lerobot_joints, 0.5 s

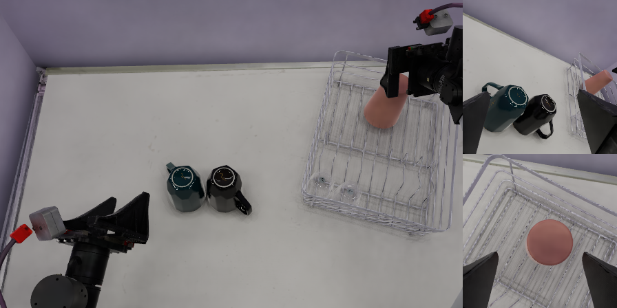R joints -5 117 107 -28 -12 -9, 562 -326 209, 79 13 -60, 17 -99 0, 88. L joints -9 30 18 15 0 -38, 281 237 256, 99 -16 5, -15 -77 62, 88. Camera 34 55 929, 44 -1 -90, -3 -100 -1
{"right_j1.pos": -5.3, "right_j2.pos": 117.1, "right_j3.pos": 107.2, "right_j4.pos": -27.6, "right_j5.pos": -11.7, "right_j6.pos": -9.2, "right_grip.pos": 99, "left_j1.pos": -8.8, "left_j2.pos": 29.9, "left_j3.pos": 17.8, "left_j4.pos": 14.8, "left_j5.pos": 0.0, "left_j6.pos": -38.5, "left_grip.pos": 100}

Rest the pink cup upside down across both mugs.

{"right_j1.pos": -6.1, "right_j2.pos": 123.0, "right_j3.pos": 106.9, "right_j4.pos": -20.4, "right_j5.pos": -12.9, "right_j6.pos": -9.8, "right_grip.pos": 100, "left_j1.pos": -8.8, "left_j2.pos": 29.9, "left_j3.pos": 17.8, "left_j4.pos": 14.8, "left_j5.pos": 0.0, "left_j6.pos": -38.5, "left_grip.pos": 100}
